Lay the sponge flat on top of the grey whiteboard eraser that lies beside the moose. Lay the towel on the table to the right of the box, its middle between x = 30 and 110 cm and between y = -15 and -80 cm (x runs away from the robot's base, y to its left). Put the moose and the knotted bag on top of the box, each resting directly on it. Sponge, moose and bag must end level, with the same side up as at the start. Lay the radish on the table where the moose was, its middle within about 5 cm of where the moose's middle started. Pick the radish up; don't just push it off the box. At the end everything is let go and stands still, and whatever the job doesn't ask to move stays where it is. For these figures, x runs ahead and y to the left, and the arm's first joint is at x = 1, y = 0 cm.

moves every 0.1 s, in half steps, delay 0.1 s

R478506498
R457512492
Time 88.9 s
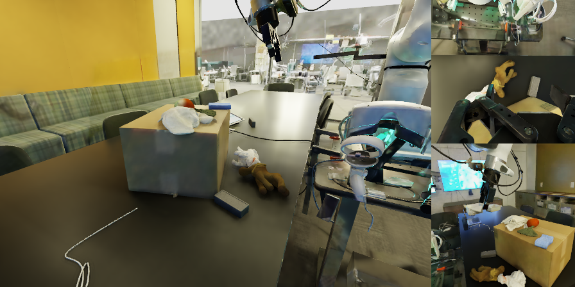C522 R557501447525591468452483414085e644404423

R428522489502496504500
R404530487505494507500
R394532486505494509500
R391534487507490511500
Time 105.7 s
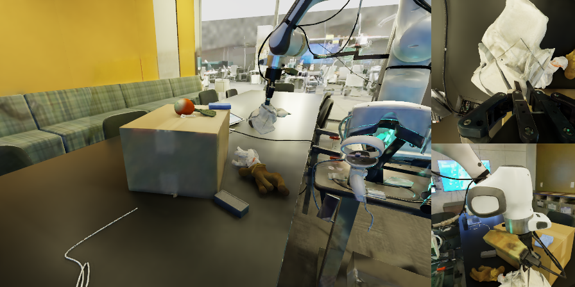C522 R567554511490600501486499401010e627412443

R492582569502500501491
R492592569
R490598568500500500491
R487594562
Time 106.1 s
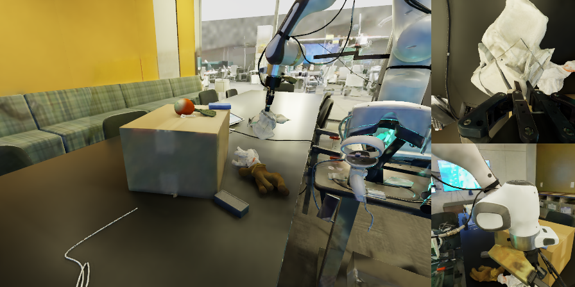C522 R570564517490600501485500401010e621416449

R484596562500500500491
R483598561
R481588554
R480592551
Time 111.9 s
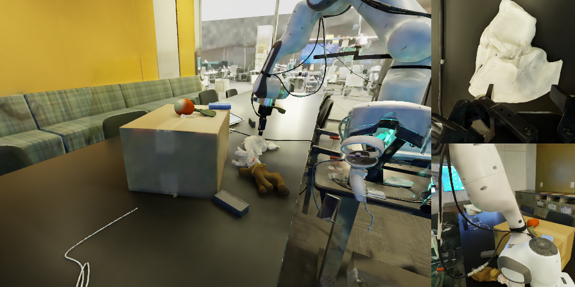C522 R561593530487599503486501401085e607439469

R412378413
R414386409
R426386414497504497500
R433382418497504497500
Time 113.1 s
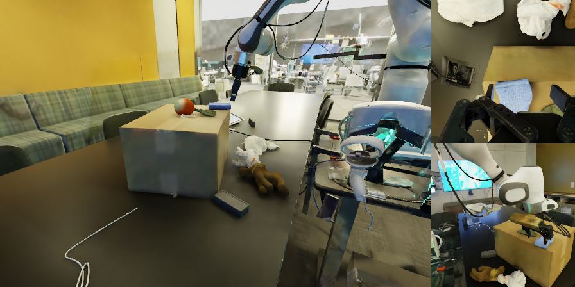C522 R519543504480598502486499401085e611419442

R448508524501506493500
R461524525501506490500
R465528520501504490500
R465524517502504491500
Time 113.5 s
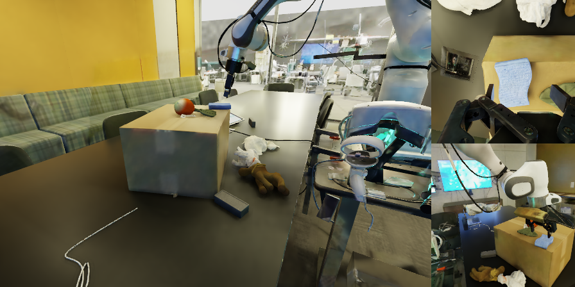C522 R514543506480598502485499401085e609420443

R465518517502504491500
R464516514502504491500
R470514514502504491500
R478512513502504491500
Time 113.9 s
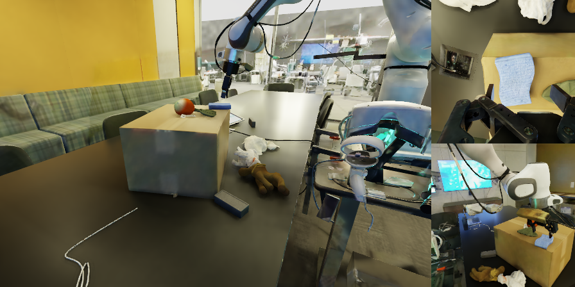C522 R510544506480598502485499401085e607422444

R484512513502504491500
R487512512502504491500
R488510511502504491500
R488510511502504491500
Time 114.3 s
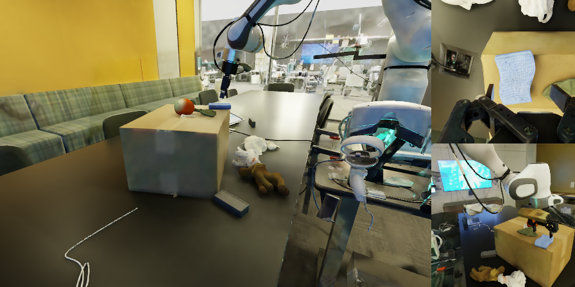C522 R510544507481598502485499401085e605423444

R488510511502504494500
R488506511
R494504508
R496500505
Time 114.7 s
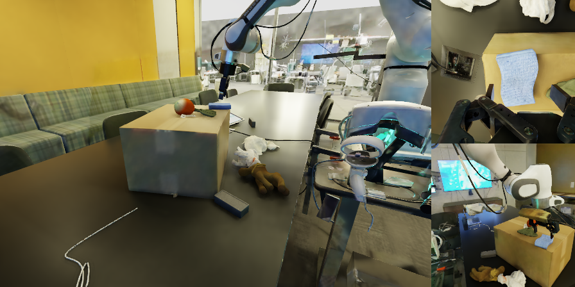C522 R508546508483599503483500401085e604425444

R502496501
R503494500
R503496497
R504496495
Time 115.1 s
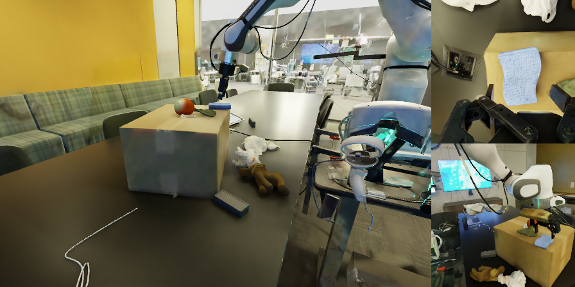C522 R508545508483599503483501401085e603425444

R504496495
R504496495
R504496495
R504496495
R504496495
R504496495
R504496495
R504498495
R504500495
R504502495
R503502497
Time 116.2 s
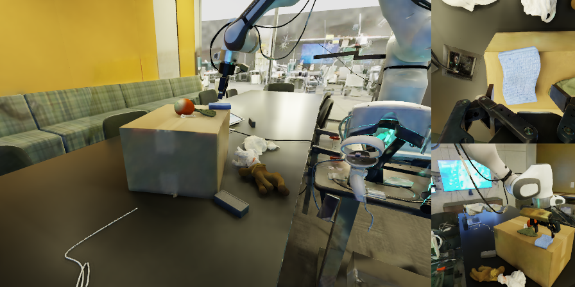C522 R508545508483599503483500401085e603425444

hold
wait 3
R496516502
R493532502
R487550503
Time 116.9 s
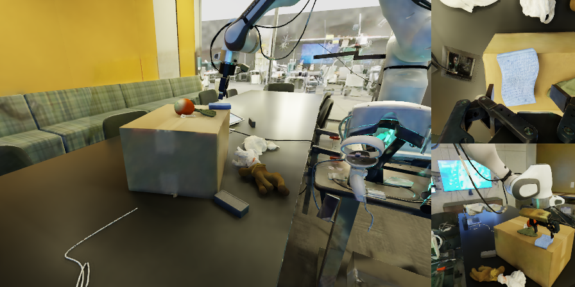C522 R509546507484599502483500401085e603425444

R481566507
R476568513
R473566517
R475548518
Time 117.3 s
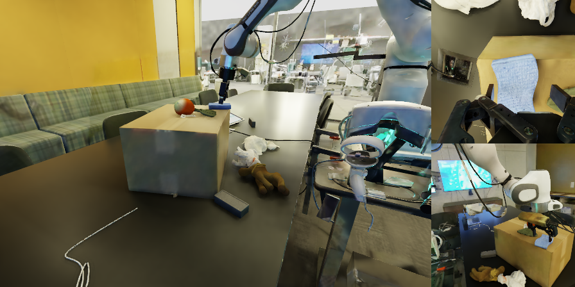C522 R509553506485599502484500401085e601427445

R473530519
R473518519
R472512521
R473512519500500506460
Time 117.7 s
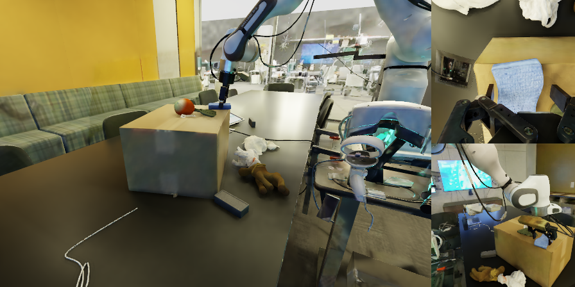C522 R509555506486599503484500401085e600429446

R473512519500500506460
R477514518499500504460
R484514513500500503460
R491510508499498502460
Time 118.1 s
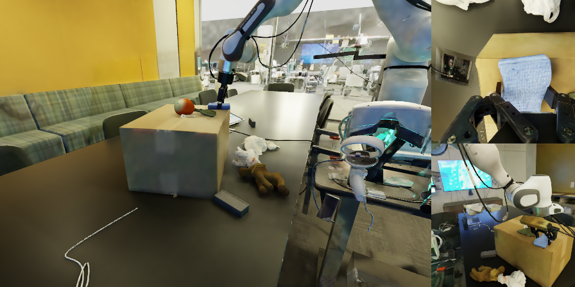C522 R506556508484599503483500401059e599430447

R496506505500498500460
R499502502500498500460
R501502498500500500460
R503502497
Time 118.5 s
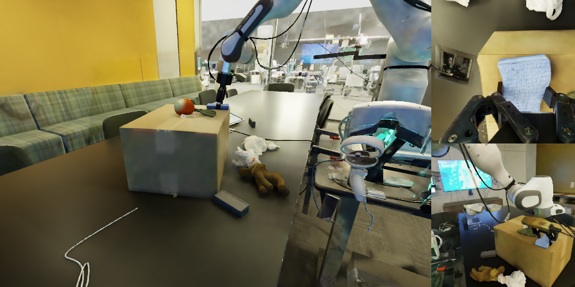C522 R505556508483598503484500401059e598431447

R503502497
R503502497
R503502497
R505484497
R505468497
R507440495
R508414494
R512420492
R519434490
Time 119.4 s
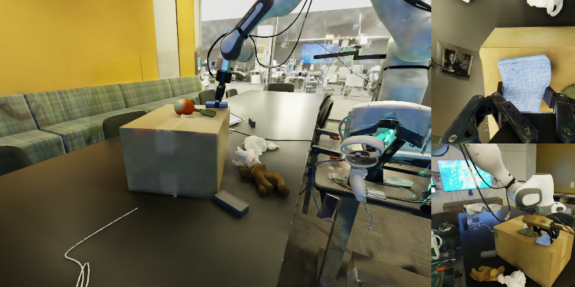C522 R503550509481598503484500401059e599430447

R525454489
R526470491498500493490
R525480492500500494490
R519488493
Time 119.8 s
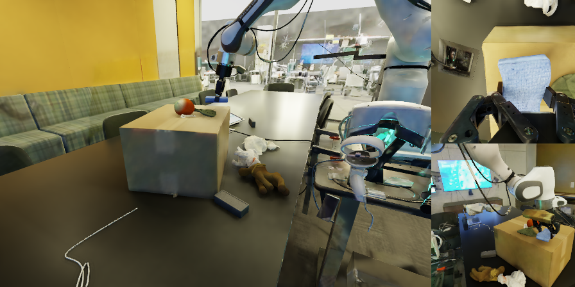C522 R505546509482598502485499401059e602427446

R513494490
R508500491
R502502494
hold
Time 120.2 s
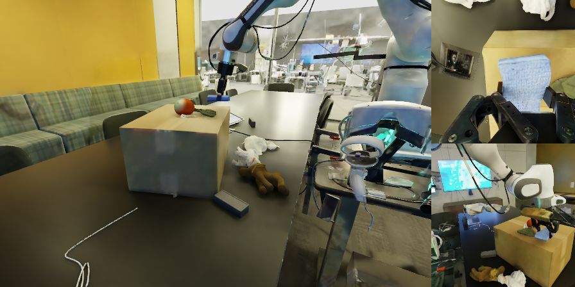C522 R506545507483599502484499401059e603426445

R497500503
R496500505
R496500505
R496500505
R495500503
R495500503
R495500503
R495500503
R495500503
R496500502
hold
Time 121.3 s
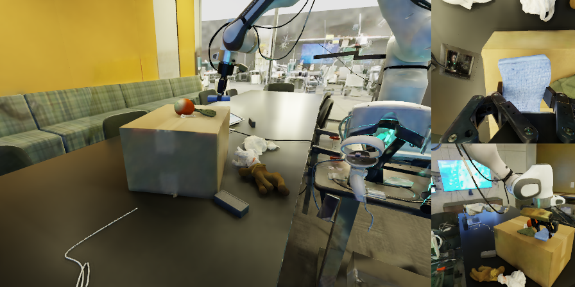C522 R506545508483599502484500401059e603425444

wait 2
R510490482
R522478464
R545474444500504500490
R565472426500506500490
R579474418500508500490
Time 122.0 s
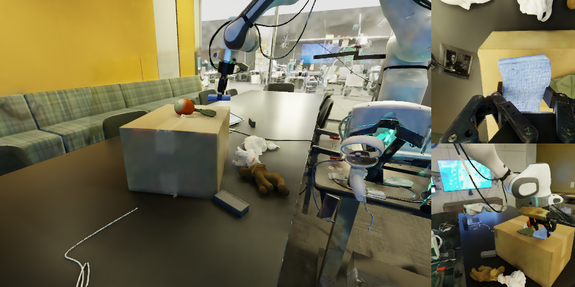C522 R508543503483598503483500401059e606423442

R572478433500508500490
R577482434500508500490
R581486432500510500490
R587490427501512498490
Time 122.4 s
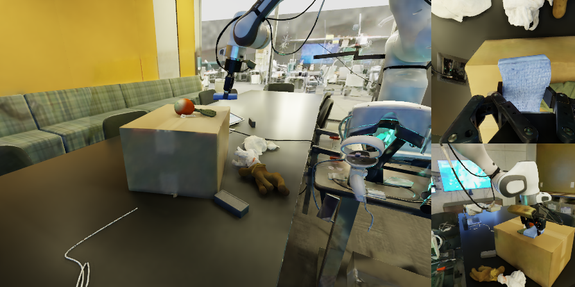C522 R517541493483598504479500402059e614416437

R576492438500510500490
R569498430500510500490
R563504425500510500490
R562512417500512500490
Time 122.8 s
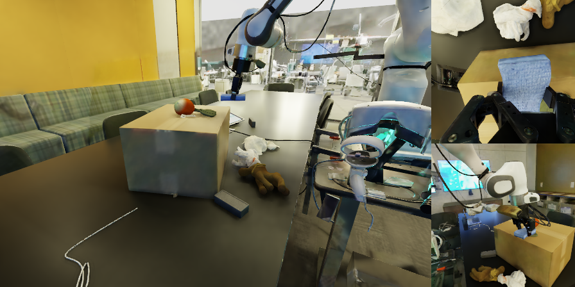C522 R524541485484599504475500403059e620412433

R552510429500510500490
R545516425499510502490
R540522424499510502490
R537530416499512502490
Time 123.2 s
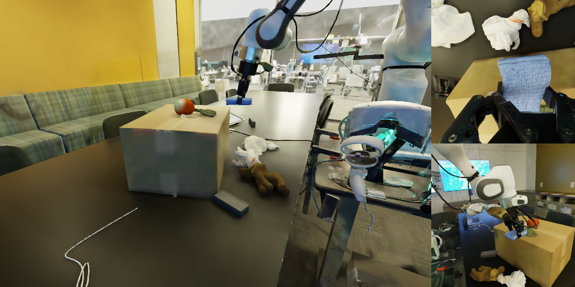C522 R530544474484599505471500404059e624410430

R531526429500510500490
R525528427500510500490
R521532426500510500490
R519536419499512502490
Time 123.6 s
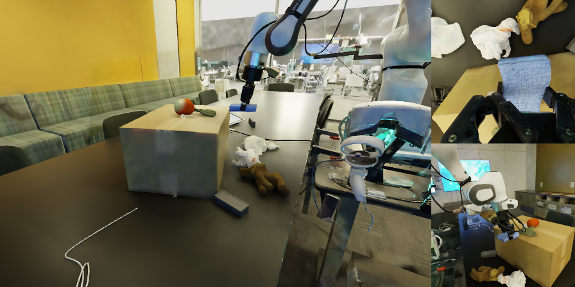C522 R532549463485599506466500406059e624409428

R517532433499510502490
R513538432500510500490
R510544432500510500490
R505552426500512500490
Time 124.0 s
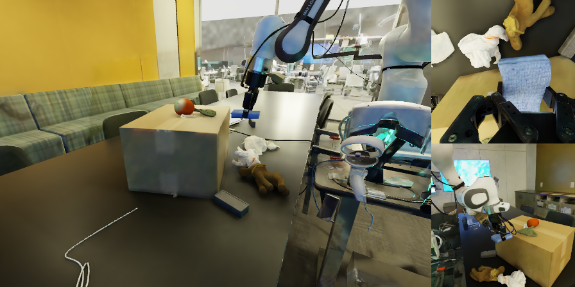C522 R534554452484599506462500407059e623410426

R505550439500510500490
R502554439500510500490
R499558439500512500490
R498562433501512498490
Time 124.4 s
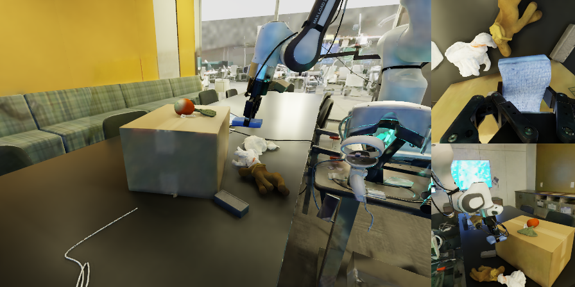C522 R534561439484598507457499409059e618412423

R498554446501510498490
R495558446501510498490
R493558447501512498490
R489564441501512498490
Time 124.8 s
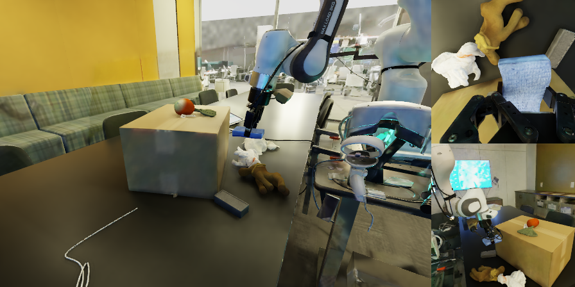C522 R535567428485599507453499412059e612415419

R486556454501510498490
R482558450503510500490
R479562451503512500490
R477566444503514500490
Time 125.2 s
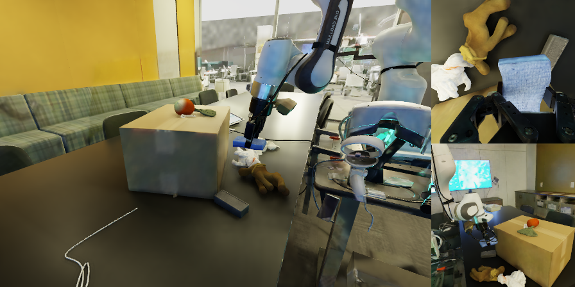C522 R534573420485599507450499413059e607418414

R479558454503510500490
R477562452503512500490
R476564451503512500490
R474568444503514500490
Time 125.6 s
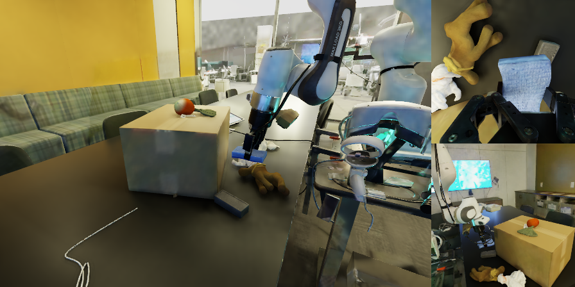C522 R533580410485599508447499415059e602423406

R476560454503512500490
R473564451503512500490
R470566449503514500490
R467572443503514500490
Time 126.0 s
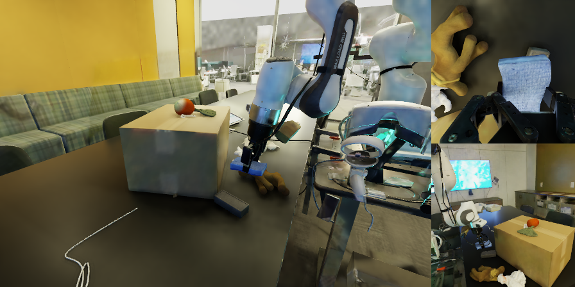C522 R531588400486599509442499418059e597430398

R472562453503512500490
R456568465503514500490
R441572480501516498490
R438568490501514498490
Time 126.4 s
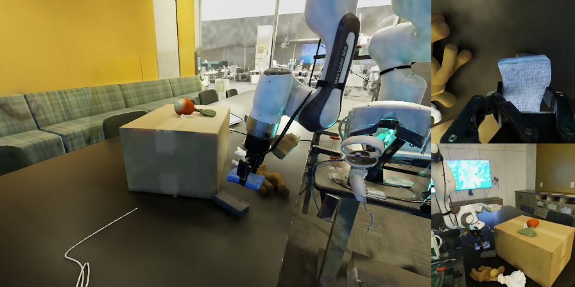C522 R527594394485598510439498421059e593436392

R446574502503512497490
R460574511502510494490
R470572517501508493490
R477566518500506494490
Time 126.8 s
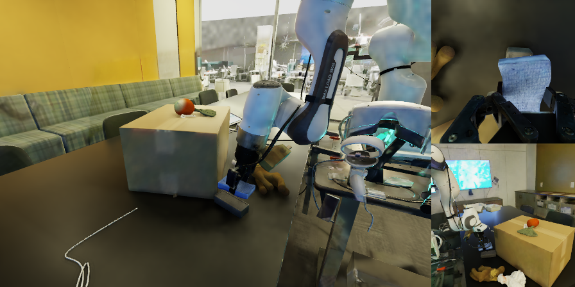C522 R520602393484598511437499423059e589444390

R481554516500506494490
R487546512500504494490
R489540507500504494490
R492538504
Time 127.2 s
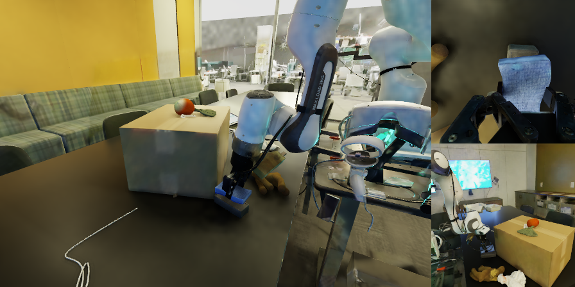C522 R518607395485598512436499424059e585449391

R495536503
R496536505
R496536507
R496530507
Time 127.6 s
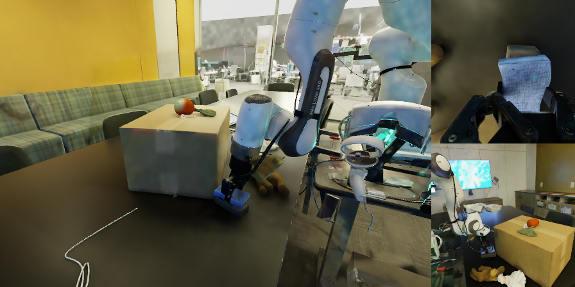C522 R518610395486598512436500424059e584452390

R498526506
R496520505
R497518503
R497516503497502497526
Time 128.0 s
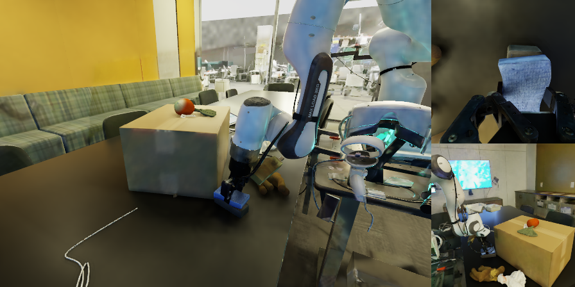C522 R517611395486598512435500424059e583453391

R500516503498504496526
R500514506500502497526
R500510506500500497520
R500506503500498497511
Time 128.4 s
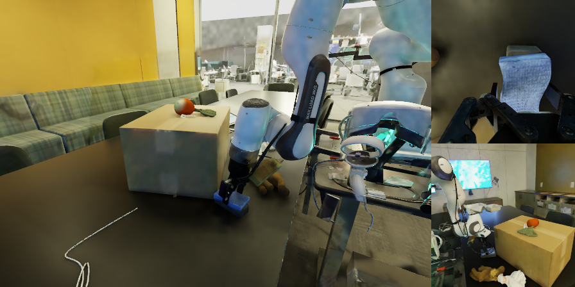C522 R517613396487598511434500425084e582454391

hold
hold
hold
R503496500
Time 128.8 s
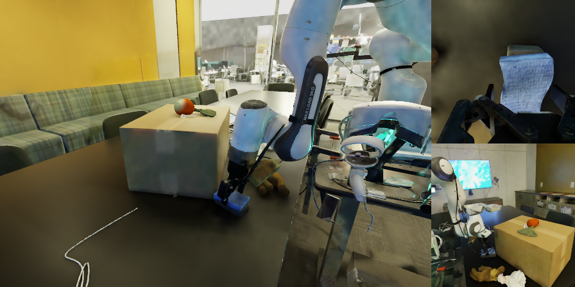C522 R517614396487599511434500424085e582454392

R503496500
R503496500
R503496500
R503496500
R503496500
R503496500
R503496500
R503496500
R503496500
R503496500
R503496500
R503496500
R503496500
R503498500
R504498501
R504500501
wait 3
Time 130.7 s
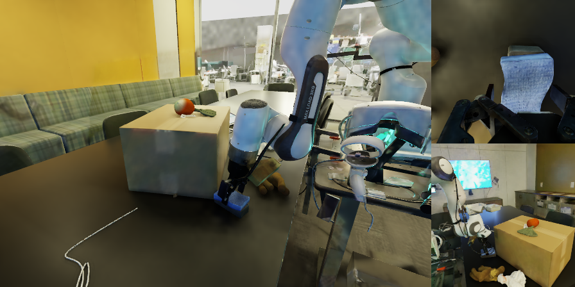C522 R517612396488599511434500424085e583452392

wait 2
R504478498
R507456498
R526428522502502501500
R544408544502504501500
R559418570503508500500
R565436584501510498500
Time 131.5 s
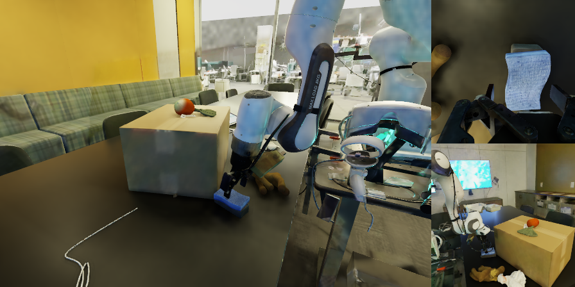C522 R522603401488599512433501426085e587445394

R564454588500512500500
R559470589499512502500
R553478589499512504500
R549482588499512504500
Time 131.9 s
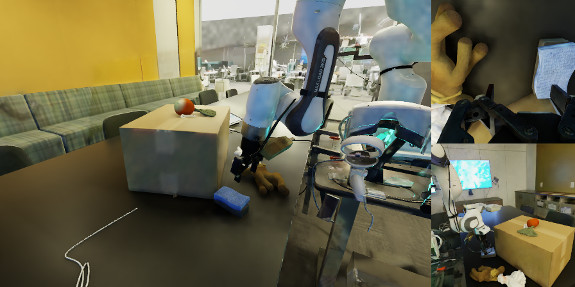C522 R531599412491599513428502430085e589438399

R550486587500512506500
R550488584499512507500
R550490581499512507500
R550492581498512506500
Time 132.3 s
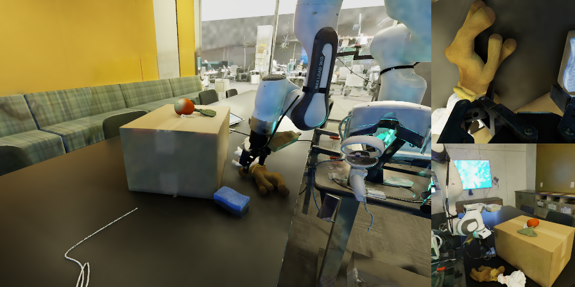C522 R542598425491599514423502436085e590435405

R547492578499512504500
R537492571500510506500
R528492557499508507500
R512492536499504507500
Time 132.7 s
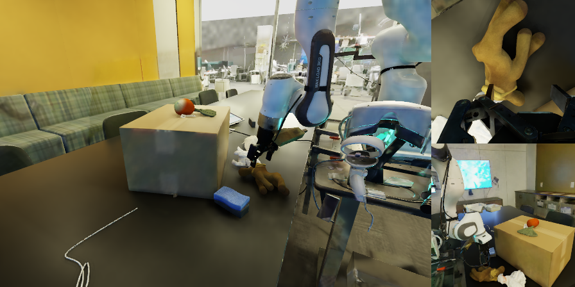C522 R549598434492599514420502440085e590434410

R504500529499502507500
R498508524
R495514522
R493518520
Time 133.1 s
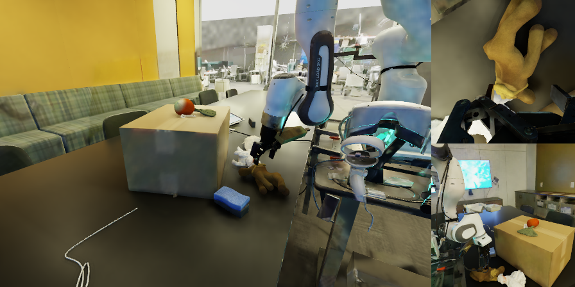C522 R551598438492599514419502441085e589434412

R493522520
R492524519
R492528519
R492528519499498504500
